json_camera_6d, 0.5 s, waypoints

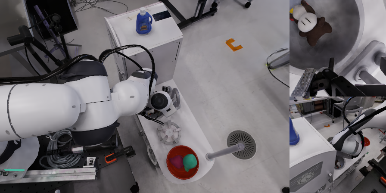R 114 15 1103, 16 -1 99, 17 -98 -4, 77. Camera 1046, 0 -42 -91
{"arm": {"position": [0.114, 0.015, 1.103], "rotation": [-0.973, -0.174, 0.153, 0.171, -0.985, -0.036], "gripper": 0.077}}

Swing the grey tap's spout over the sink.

{"arm": {"position": [0.127, -0.023, 0.970], "rotation": [-0.967, -0.226, 0.118, 0.237, -0.968, 0.082], "gripper": 0.076}}
